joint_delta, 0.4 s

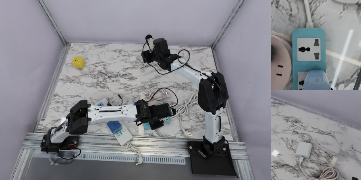R joints 34 123 100 -10 2 5, 519 -68 176, 72 43 -54, 48 -88 -5, 71. L joints -77 134 116 -49 -3 -7, 126 -137 75, 14 -38 -91, -94 -35 0, 27. Camera -114 -29 872, 47 3 -88, 4 -100 -1

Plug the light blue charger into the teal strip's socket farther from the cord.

R500500500500500500501 L500517483485502500473
